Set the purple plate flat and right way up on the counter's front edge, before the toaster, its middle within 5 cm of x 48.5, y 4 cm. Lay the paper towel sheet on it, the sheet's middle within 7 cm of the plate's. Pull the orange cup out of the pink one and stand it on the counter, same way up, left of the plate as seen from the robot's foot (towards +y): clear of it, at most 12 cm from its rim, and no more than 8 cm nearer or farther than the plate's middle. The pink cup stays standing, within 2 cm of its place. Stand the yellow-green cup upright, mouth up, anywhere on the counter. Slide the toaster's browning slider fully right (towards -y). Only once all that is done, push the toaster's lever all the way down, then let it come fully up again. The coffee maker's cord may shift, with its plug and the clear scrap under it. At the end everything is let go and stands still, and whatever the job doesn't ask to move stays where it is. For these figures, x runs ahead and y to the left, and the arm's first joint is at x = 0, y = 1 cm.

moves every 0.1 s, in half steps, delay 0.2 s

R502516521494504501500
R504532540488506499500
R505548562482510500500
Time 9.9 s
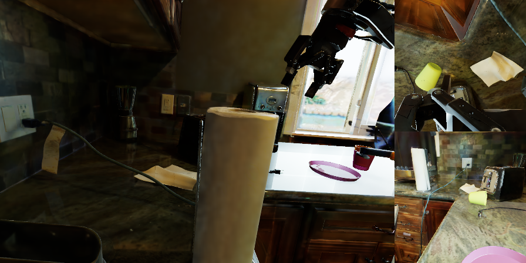C513 R558501368469594514411477460088e657444270

R504558580477512501500
R502560586477512501500
R499558592477510501500
R495554593477510503500
R493548591477510503500
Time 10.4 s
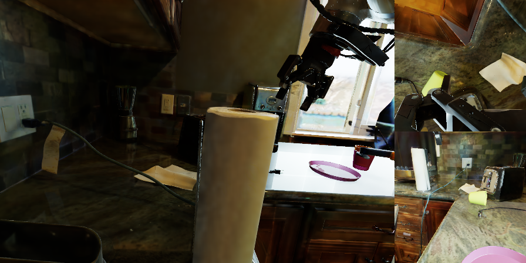C513 R560512378470595505409473470088e651436279

R495550593477510503500
R494550595477510503500
R494550595477510501500
R496552597477510501500
R496554599477510501500
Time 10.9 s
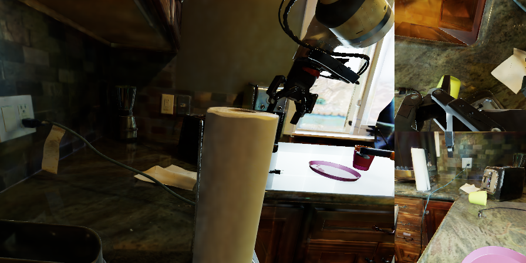C513 R561523392469595493407468481088e640427297

R496554595477510503500
R496556595477510503500
R496556595475510503500
R498554589475510501500
R498554589473508502500
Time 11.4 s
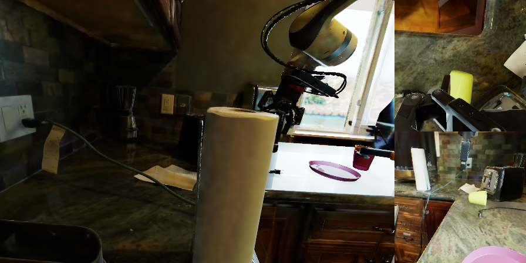C513 R562533406467593483406465493088e627424317

R498554589473508502500
R498550585475508503500
R498536569481506502500
R496530558483504503500
R496520550485502503500
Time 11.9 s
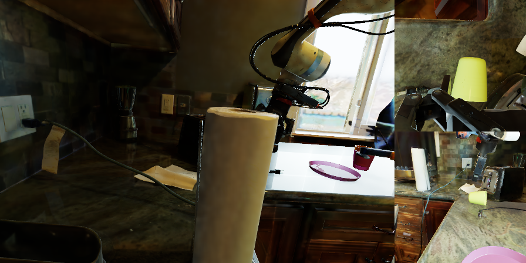C513 R563544420465590473406466505088e616427335

R495514544485502505500
R498512540487502505500
R498510536489502504500
R499508533491502504500
R496506528491502504500
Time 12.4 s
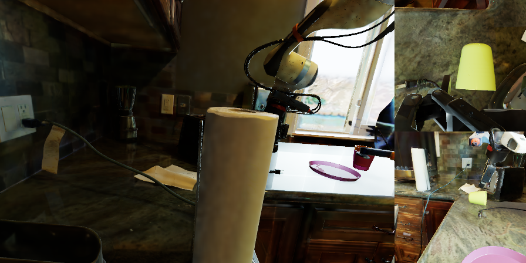C513 R563549426465588468406466510088e610431345

R497504526493502505500
R497504524493500505500
R497504522493500505500
R498500518493500505500
R499496514495500505500
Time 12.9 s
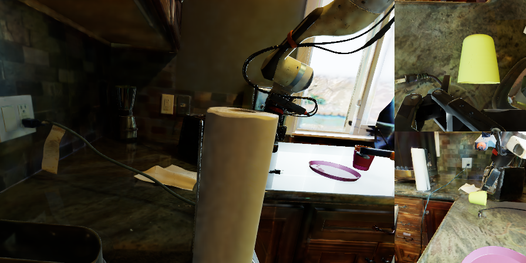C513 R563552429464587466407466513088e608433349

R498494510495500505500
R498490508
R497490505
R499490506
R499494506
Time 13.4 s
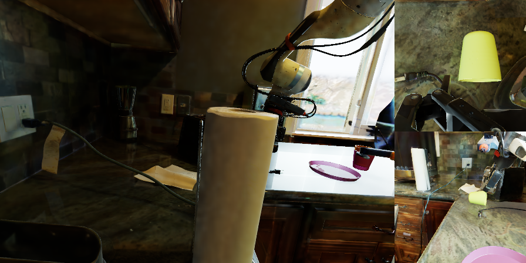C513 R563552430463586464407466514088e607435351

R501496506
R499500504
hold
hold
hold
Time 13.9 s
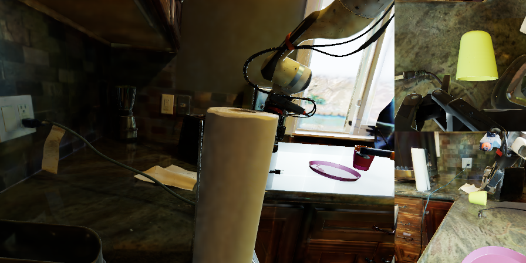C513 R563551431462585463408465514088e607435352

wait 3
R490518490
R482536480
R472562470502498498500
R469578465
R471582465
R481562475
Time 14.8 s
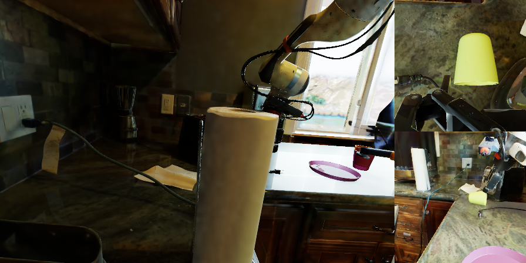C513 R559556428462584462408464513088e606436354

R486550481
R489540485506502499500
R491536486506502499500
R491534486507502497500
R493532486507502497500
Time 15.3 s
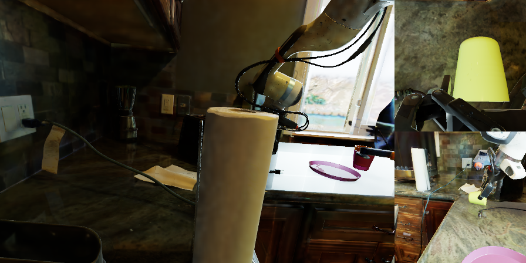C513 R555565425462584461407464513088e603439356

R493530486507502497500
R495528487507502497500
R494528489507502497500
R496528489507500497500
R498522491507500497500
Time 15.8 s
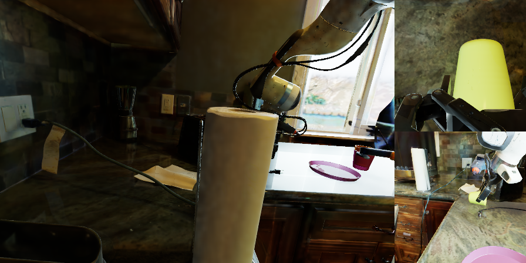C513 R554569423462584461407465513088e601439356

R499518494506502499500
R501514494506502499500
R503510495507502497500
R503510495507502497500
R503510496507502497500
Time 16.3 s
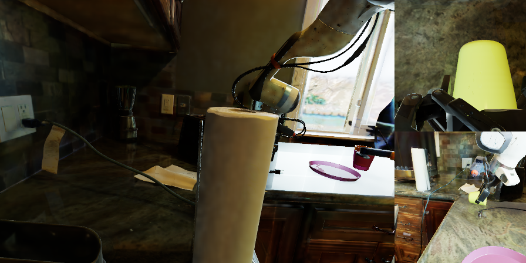C513 R553570422462584461407464512088e601440357

R503508495
R501502494
R501496494
R501492496
R500490498
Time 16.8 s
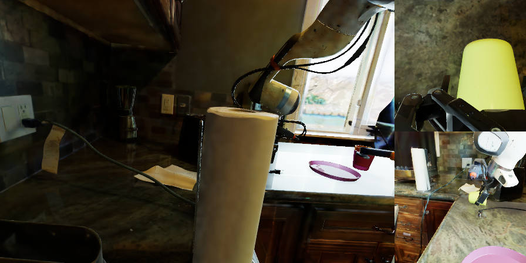C513 R553573422464586463407466512088e601440356

R500492500
R500494500
hold
hold
hold
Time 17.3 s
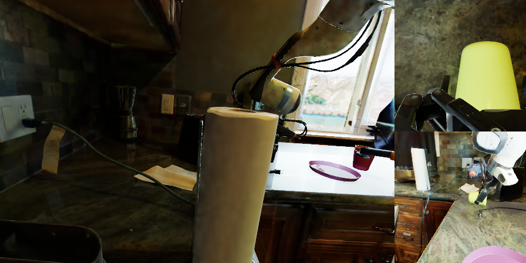C513 R553571422463586464407465512088e601439356

hold
R500502500498500500460
R500502502498500500460
R500502502498500500460
R500502502498500500460
R500502502498500500460
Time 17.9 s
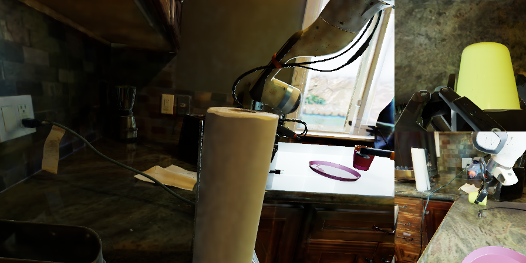C513 R553571422463586464407465512069e601439355

R500502502498500500460
R500502502498500500460
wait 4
R505480505
R511458508
R521422517
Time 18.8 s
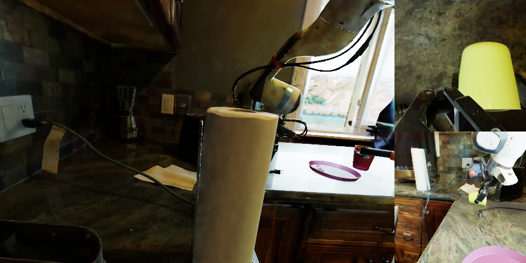C513 R553571422463585464407465512069e602438355

R530390521
R528402514
R522426505
R515460495
R512482490
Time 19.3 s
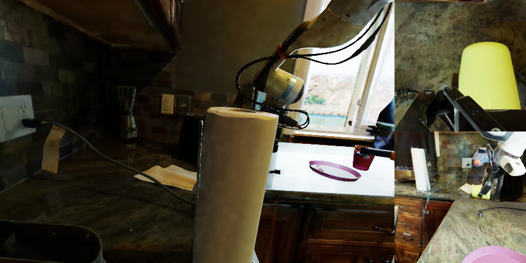C513 R555559426461584463408463513069e604437353

R513492488
R508494489
R506492493
R502492492
R501494494
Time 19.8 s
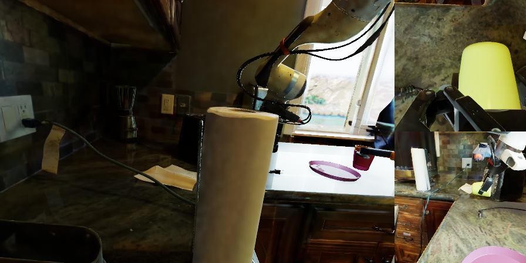C513 R557558425463585463407465513069e605435352

R499496494
R499498496
hold
hold
R498504502
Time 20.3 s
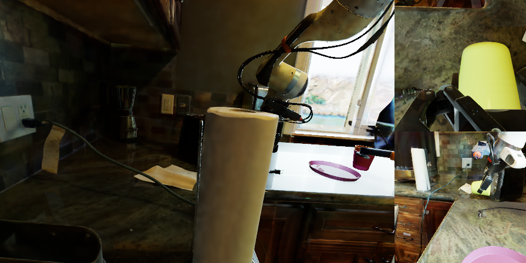C513 R557556424463585463407465512069e606435351

R499504504
R499502504
R499502504
R499502504
R499502504
R499502504
R499502504
R499502504
R499502504
R499502504
R499502504
R511504515507504495490
R522504523513510488490
R538502533522516482490
R550500535527520477490
R558494535532524474490
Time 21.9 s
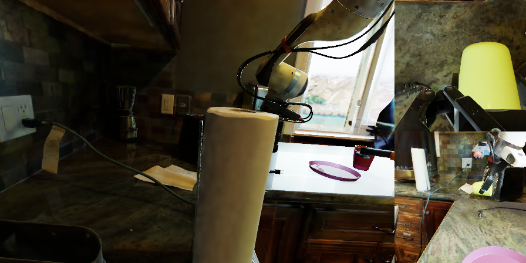C513 R559558428466589469406469514069e606434349

R560490533532524472490
R563490532532526472490
R563492530532526474490
R563494530532526474490
R565496532532526474490
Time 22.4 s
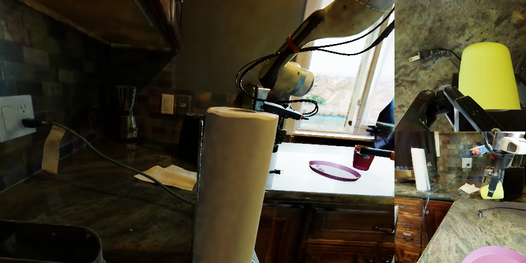C513 R570558439481598494404483524069e608431345

R565496532532526474490
R564498534532526474490
R564498534532524474490
R564498534532524474490
R564498534532526474490
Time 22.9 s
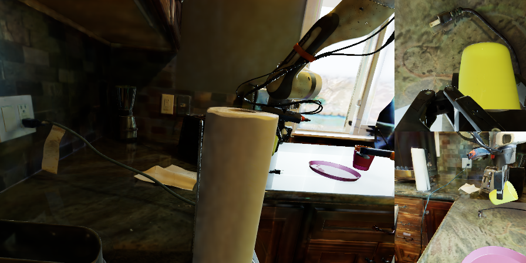C513 R581557448501598519407494537069e609430342

R566500538532526474490
R567502543532526472490
R568506547532526472490
R567508553533526470490
R567506559533528470490
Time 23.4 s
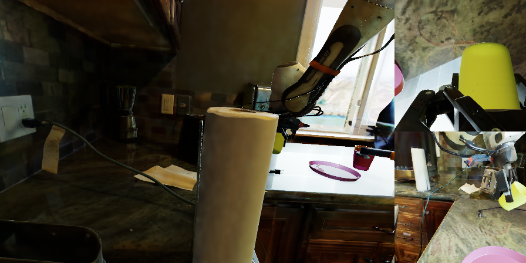C513 R592556455522590538414500551069e607430342

R568502567533528468490
R571498572534528464490
R574494575535528460490
R574492575537528459490
R572500576537528459490
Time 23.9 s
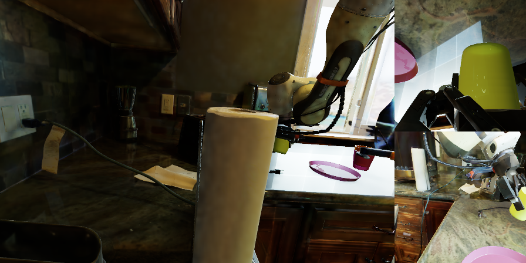C513 R603557463542577549424500565069e598435345

R570508574535526460490
R555506561527520467490
R539516547518512475490
R525520536512506482490
R521522527507504485490
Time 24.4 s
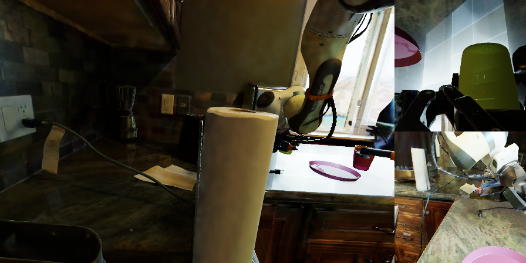C513 R612561471560560553434499575069e585444350

R518520522505502487490
R516518520502500490490
R512516519502500492490
R508516518502500492490
R508518518501498494490
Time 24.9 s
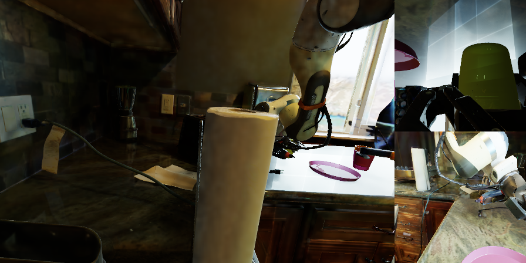C513 R614565472563556554436499577069e579450353

R508520518
R509516516
R509512516
R508506518
R506502518
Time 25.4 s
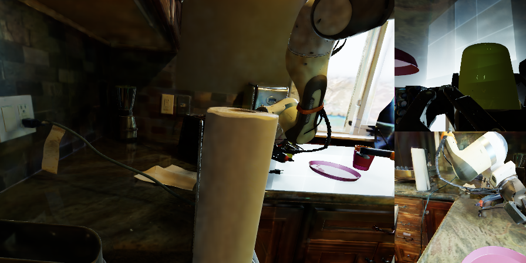C513 R614568472564555554436499577069e577452354

R506502518
R509502516
R509502514
R508504510
R505502507
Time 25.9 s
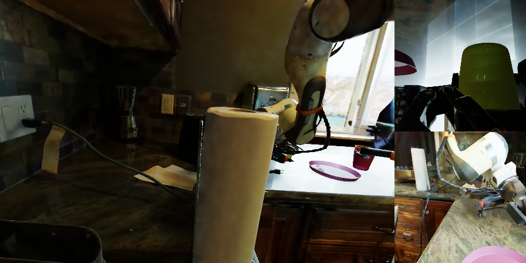C513 R614568473564554555435499576069e576453354

hold
hold
hold
hold
hold
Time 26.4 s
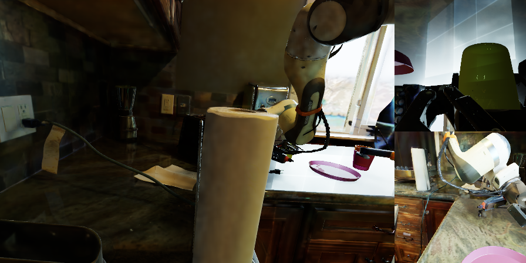C513 R615568475564553555435500576069e576454356

R501500496
R501500496
R501500496
R501500496
R501500496
R501500496
R501500496
R501500496
R501500496
R501500496
R501500496
R501500496
R501500496500502500520
R501498496500502500520
R499498496500502500520
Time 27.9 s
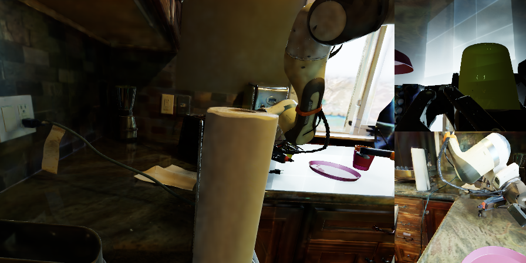C513 R615568475564553555435500576069e576454355

R499498496500502500513
R487484485500502500505
R477470475
R456446458
R439428442
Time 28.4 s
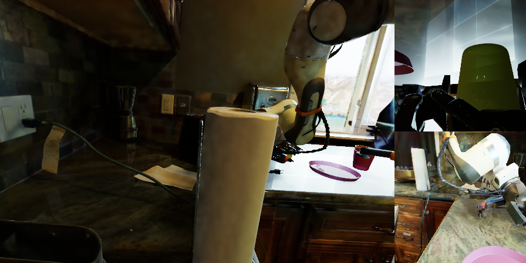C513 R614568474564553555435500576088e577452354

R443424431489496502500
R454426425481492502500
R486446430471484504500
R513464437462480504500
R530478443458478505500
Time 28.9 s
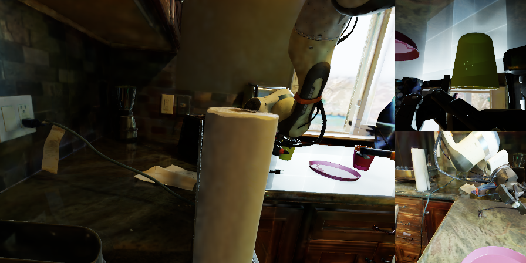C513 R603557465563556555432506573088e583443346

R533486448456476505500
R528492453456474507500
R522494455455472509500
R519494459455470509500
R517494459455470509500
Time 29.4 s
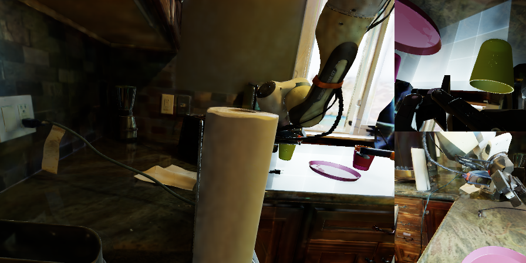C513 R609555456556569546422525558088e597433342

R516494461457470509500
R516494461457472509500
R516494461457472509500
R518494461457472509500
R520492461458472507500
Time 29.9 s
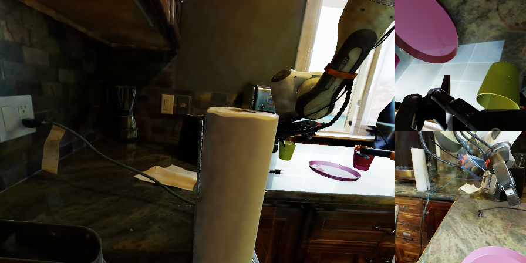C513 R612554449547582533413536534088e608429339

R525490460458472505500
R525490460461476502500
R522490464465478503500
R518492471471482502500
R514494481481490502500
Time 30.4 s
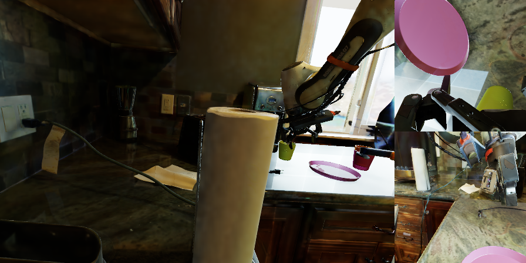C513 R616553442540590518408539508088e615427337

R513494484484492501500
R513494486484492501500
R515492485482492500500
R517490487482492500500
R516488493486494499500
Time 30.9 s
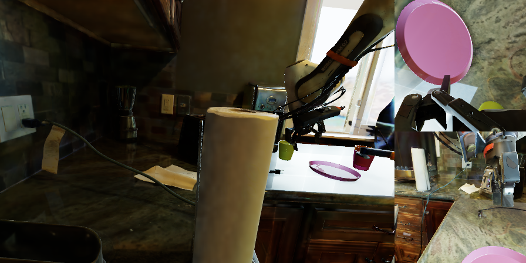C513 R617554438538592510408538494088e617427336

R512486502492498498500
R509488506
R508488510
R508488510
R508488510
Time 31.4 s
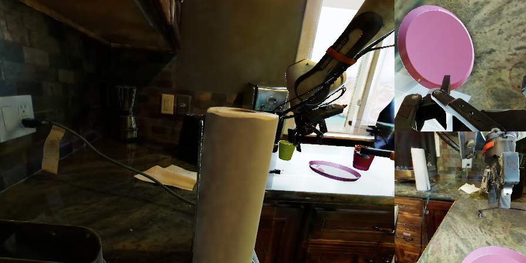C513 R618554436537593506408538487088e617427336

R506490509
R505494507
R501498504
hold
hold
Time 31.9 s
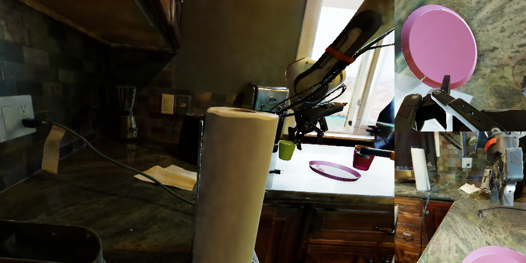C513 R619552437538592505408538489088e617427336

R502504500
R502504500
R502504500
R502504500
R502504500
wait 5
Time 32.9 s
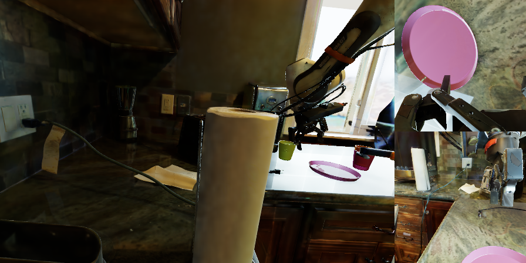C513 R620552437538592505408539489088e617427336

hold
R505514503500500502460
R511530504500500502460
R521556506500500502460
R527576508500498502460
R529586506500498500460
R528584504498496500466
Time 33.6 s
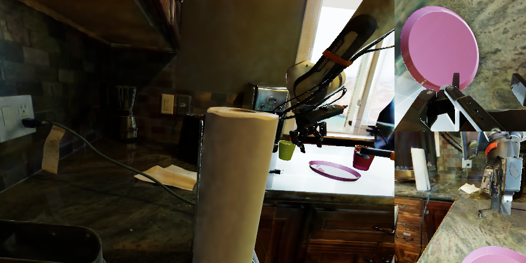C513 R622557437538593503408538490058e614428339

R522572503500496500475
R512550502500496502484
R508538502502496502494
R506532501
R506528501
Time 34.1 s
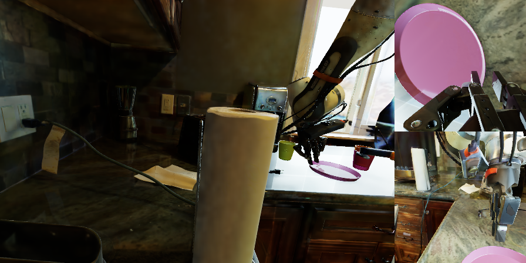C513 R627569438539592502409539490024e606432346

R504528499
R504526499
R502526498
R502526498
R502524498
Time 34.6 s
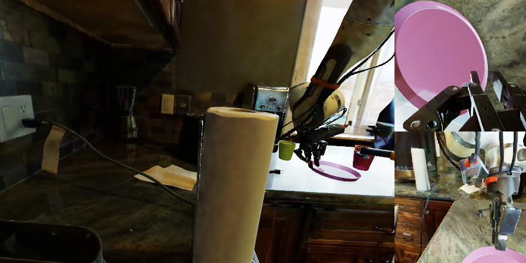C513 R628572438539592502409539490025e604434349

R500518498
R498512498
R496508497
R496504497
R497504495
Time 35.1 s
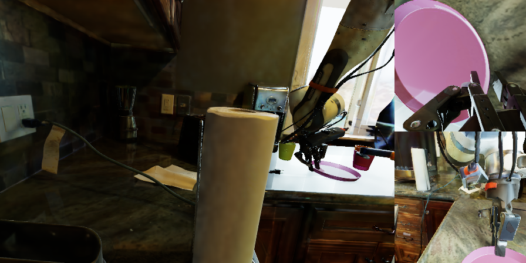C513 R629575438539592503409539489025e603435350

R497502495
R497500495
R496498497
R498496498
R498496498
